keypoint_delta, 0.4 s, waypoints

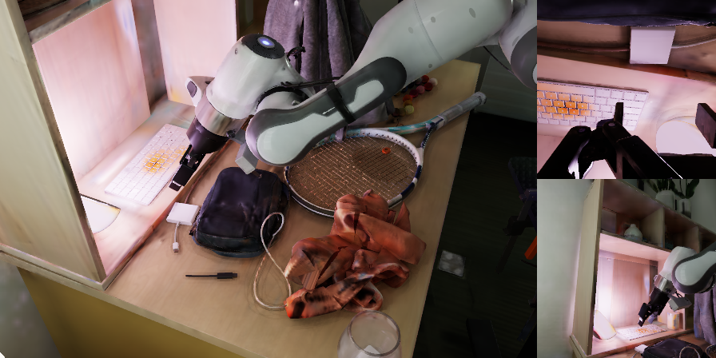R -174 646 773, -51 86 9, -19 -1 -98, 66. Camera 761, 0 65 76, 100 0 0

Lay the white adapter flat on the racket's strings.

R478583500502499506498501506
